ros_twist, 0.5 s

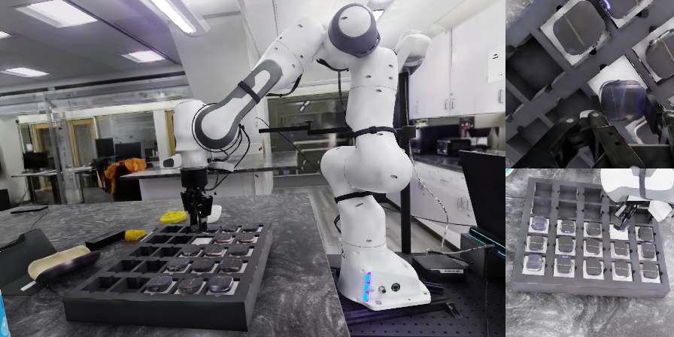R 452 -16 98, 2 1 -100, -73 69 -1, 44. Camera 197 733 349, 11 -99 -13, -99 -10 -8

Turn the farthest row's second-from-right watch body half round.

twist: {linear: {x: 0.000, y: 0.000, z: 0.000}, angular: {x: 0.00, y: 0.02, z: -1.90}}
gripper: {position: 0.033}
